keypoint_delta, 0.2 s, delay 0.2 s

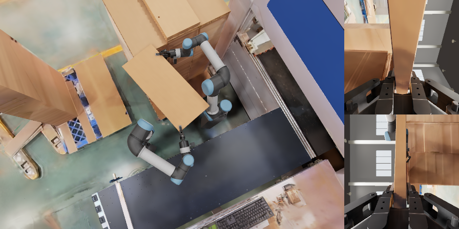R 65 1495 201, -21 0 98, 0 100 0, 18. L -124 1504 836, -99 0 -10, -1 -100 1, 17. Camera 1941, 0 98 20, 100 0 0

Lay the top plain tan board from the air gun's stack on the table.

R517497475499517500499483500 L512493475500518497499483498
